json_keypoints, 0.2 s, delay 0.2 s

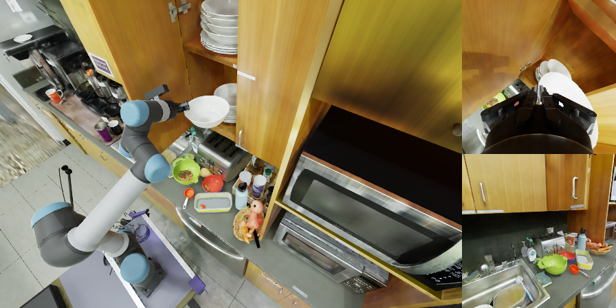R 551 91 730, 82 15 -55, 47 -74 49, 6. Camera 80 -481 1316, 51 36 -78, 58 -81 0
{"arm": {"points": [453.0, 72.0, 796.3, 545.3, 100.1, 723.8, 557.5, 81.0, 736.5]}}

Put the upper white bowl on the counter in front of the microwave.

{"arm": {"points": [417.5, 68.0, 796.4, 512.3, 91.7, 726.0, 521.3, 76.9, 736.0]}}
